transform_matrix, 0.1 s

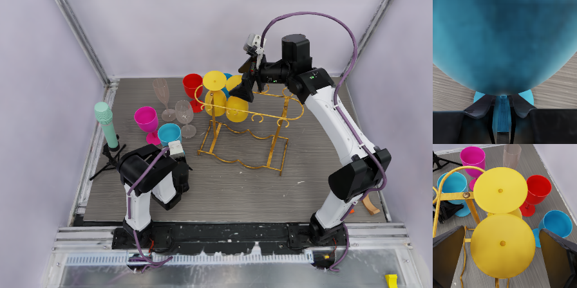R 394 -29 366, 34 90 -28, 94 -33 8, 87. L 323 209 40, 96 24 -15, 24 -97 -2, 9. Camera -170 25 965, 50 2 -87, -1 -100 -2
right matrix: 0.021 0.941 0.337 0.394 0.293 -0.328 0.898 -0.029 0.956 0.080 -0.283 0.366; gripper: 0.087
left matrix: 0.152 0.241 0.958 0.323 0.021 -0.970 0.241 0.209 0.988 -0.016 -0.153 0.040; gripper: 0.009

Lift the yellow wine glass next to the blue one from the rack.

right matrix: 0.054 0.943 0.327 0.395 0.309 -0.327 0.893 -0.031 0.949 0.054 -0.309 0.352
left matrix: 0.151 0.240 0.959 0.323 0.022 -0.971 0.239 0.209 0.988 -0.015 -0.152 0.040; gripper: 0.000
